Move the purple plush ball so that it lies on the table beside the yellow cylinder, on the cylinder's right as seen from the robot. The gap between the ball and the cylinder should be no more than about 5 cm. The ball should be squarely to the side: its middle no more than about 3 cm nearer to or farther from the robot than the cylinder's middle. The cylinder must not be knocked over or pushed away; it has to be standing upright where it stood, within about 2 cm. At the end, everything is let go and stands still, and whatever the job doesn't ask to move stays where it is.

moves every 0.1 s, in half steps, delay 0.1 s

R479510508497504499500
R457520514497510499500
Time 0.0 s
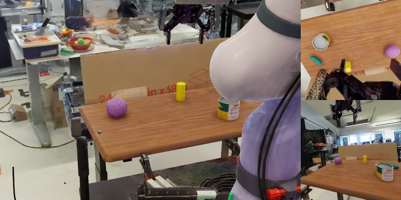C524 R523585533494599515402497483088e559479416

R433532524495516499500
R415540530495518499500
R409544536493520500500
R410548540493520500500
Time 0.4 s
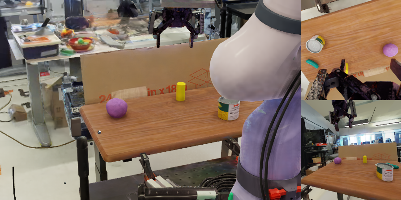C524 R515589535495599513401497490088e555479423

R414550542495520499500
R414550542495522499500
R436538534496516498500
R436538534496516498500
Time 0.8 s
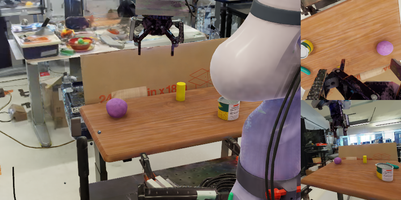C524 R502596539496599510400496500088e550480434

R434542535496518498500
R426548535496520498500
R440540529496514498500
R440546529496514498500
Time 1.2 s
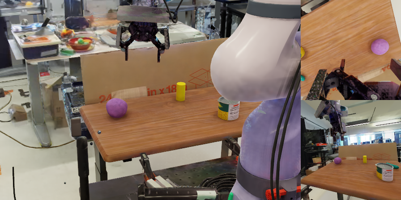C524 R494601542498600508400497507088e546482443

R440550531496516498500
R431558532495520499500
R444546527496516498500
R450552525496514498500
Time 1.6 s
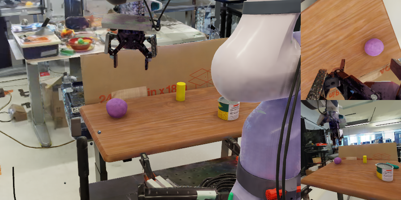C524 R484608545498600505401498516088e541487453

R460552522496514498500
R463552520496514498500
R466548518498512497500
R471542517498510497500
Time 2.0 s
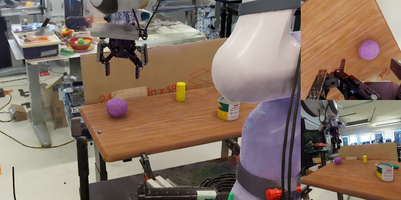C524 R478616547499600502403498522088e537491460

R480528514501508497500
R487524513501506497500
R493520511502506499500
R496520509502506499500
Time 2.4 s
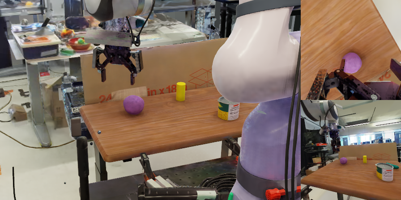C524 R475620548499600500403499526088e535494464

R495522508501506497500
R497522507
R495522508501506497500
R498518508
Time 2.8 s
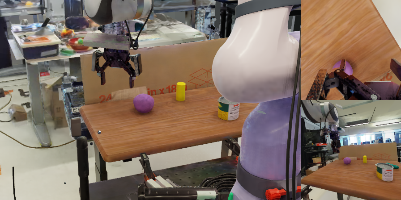C524 R475623548499600500404500528088e534496465

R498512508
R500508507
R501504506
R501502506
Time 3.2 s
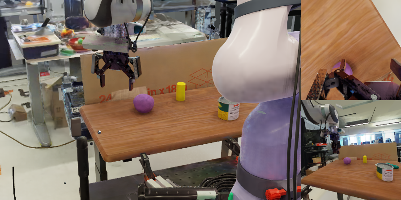C524 R474625549499600499404500529088e533497466

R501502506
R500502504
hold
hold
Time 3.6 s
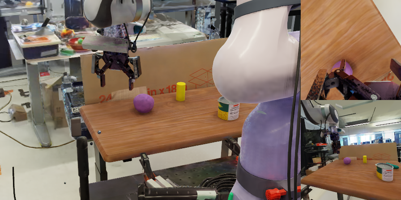C524 R474625549500600500404500530088e533497466

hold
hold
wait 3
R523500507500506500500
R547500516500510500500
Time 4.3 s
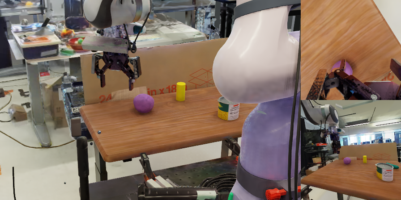C524 R475625550501600500405500530088e532497467

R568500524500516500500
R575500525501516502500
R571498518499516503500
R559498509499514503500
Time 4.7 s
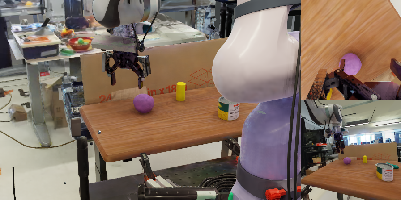C524 R483626555502600501407501536088e534497467

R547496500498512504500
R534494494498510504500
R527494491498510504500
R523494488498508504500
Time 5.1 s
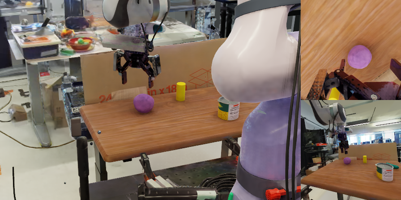C524 R490626558503600502409502541088e536497468

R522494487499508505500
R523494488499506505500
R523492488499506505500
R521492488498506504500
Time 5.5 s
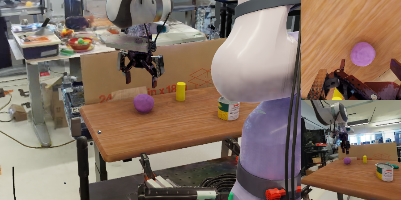C524 R493627559503600502410502543088e536497469

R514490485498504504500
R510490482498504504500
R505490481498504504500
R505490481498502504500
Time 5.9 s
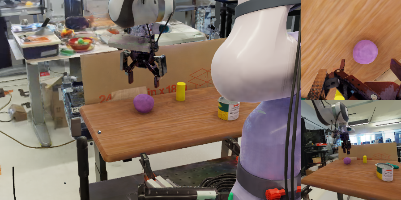C524 R495627560503600502411502545088e537497469

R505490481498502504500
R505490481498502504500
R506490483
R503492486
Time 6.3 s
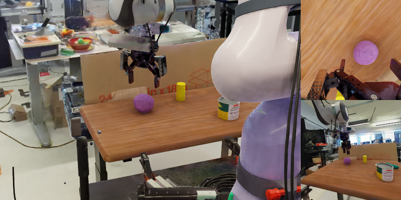C524 R495626559502600501411501546088e537497468

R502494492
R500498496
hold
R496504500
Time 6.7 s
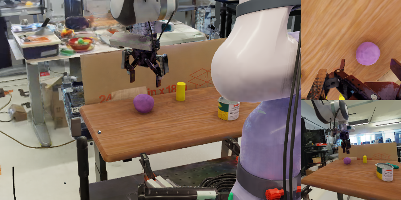C524 R496625557501600501411501546088e538495467

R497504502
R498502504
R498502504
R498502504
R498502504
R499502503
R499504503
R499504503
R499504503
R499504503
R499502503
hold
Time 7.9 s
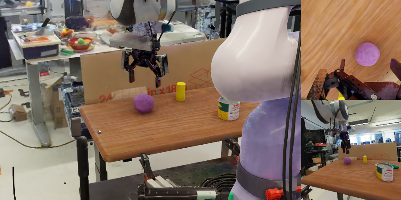C524 R495625557501600501411501546088e538495467

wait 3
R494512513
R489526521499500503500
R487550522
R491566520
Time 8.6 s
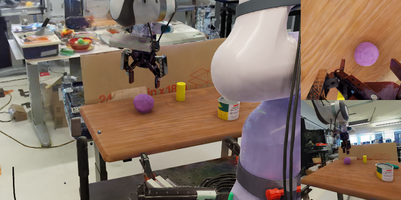C524 R495627558500600501411500546088e538497468

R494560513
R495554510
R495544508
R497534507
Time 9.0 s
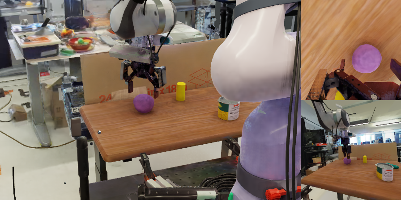C524 R494636560500600500411500546088e536501473

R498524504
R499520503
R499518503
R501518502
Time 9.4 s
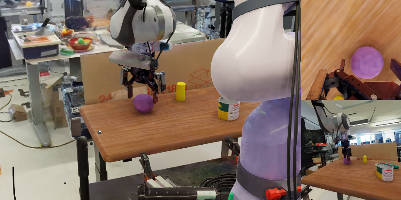C524 R494640560499600500411499546088e535503475

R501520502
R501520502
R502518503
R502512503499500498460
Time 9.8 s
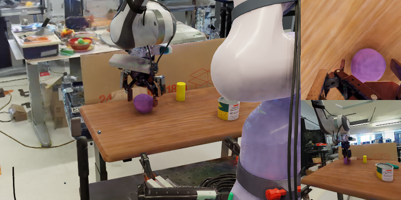C524 R493643560499600500411499546088e535505477

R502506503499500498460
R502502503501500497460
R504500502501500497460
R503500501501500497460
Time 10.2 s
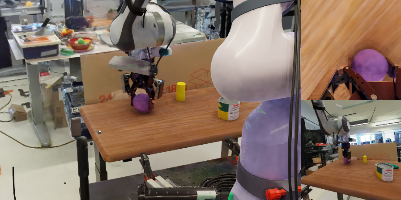C524 R493644560499600500411499546059e534506477

R504500500501500497460
R504500500499500498460
R503500498499500498460
hold
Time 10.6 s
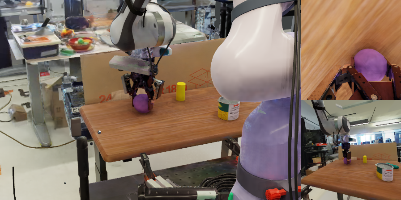C524 R493644561499600500411499546055e534506477

hold
hold
hold
hold
hold
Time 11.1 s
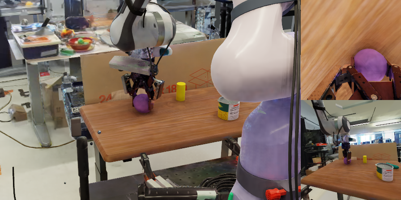C524 R494644560500600500411500546055e534506477

hold
hold
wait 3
R504476502
R508452505
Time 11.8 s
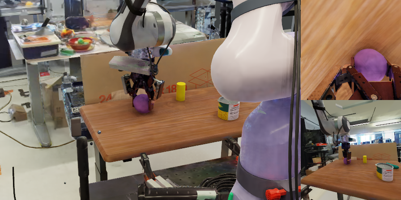C524 R494644560500600500411500546055e534506477

R534422517502504499490
R558394526503506501490
R578398533501508502490
R587414532501508502490
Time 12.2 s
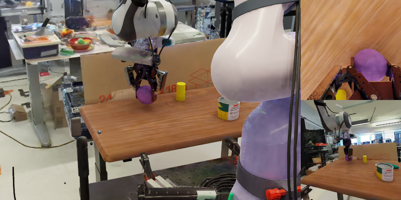C524 R498636564501600500412501548055e536503475

R586434530499508503490
R557460517499504503490
R553472519499504505490
R556478523499504505490
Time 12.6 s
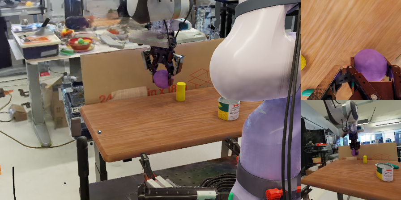C524 R511626569502600501414502552055e541499472

R570476531499506505490
R557478524500504504490
R559482528500506504490
R561486529500506504490
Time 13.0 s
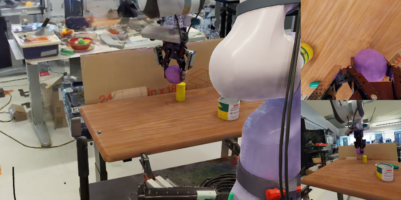C524 R520624574503600501416502554055e544499473

R570488535499506505490
R554492528499504505490
R553500531499504505490
R546508531
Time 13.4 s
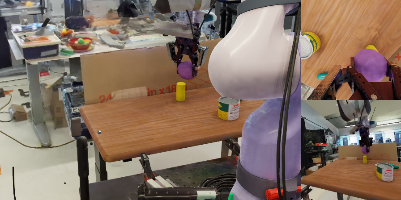C524 R531622578503600501418502557055e547499474

R544512530500504504490
R539512530
R534510526
R521508520
